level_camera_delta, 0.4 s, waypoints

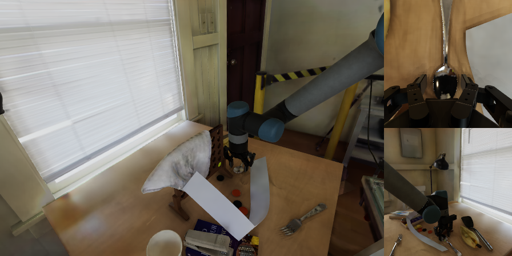R 153 556 641, 5 99 8, 84 0 -54, 55. Camera 581, -5 48 88, 100 10 0

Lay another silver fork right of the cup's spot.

R502502498500501500451
